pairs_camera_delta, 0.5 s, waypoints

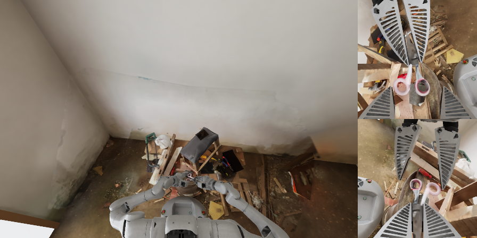R 145 534 1242, -51 20 84, -1 -98 22, 19. L 73 527 1255, 52 26 81, -24 96 -16, 91. Camera 1460, -4 -68 -73

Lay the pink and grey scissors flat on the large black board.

R: position x=+145 y=-11 z=+0 rotation rx=-4.0 ry=+5.8 rz=+18.9 grip=-19 | L: position x=-87 y=-4 z=-13 rotation rx=-6.2 ry=-10.0 rz=-17.5 grip=+1
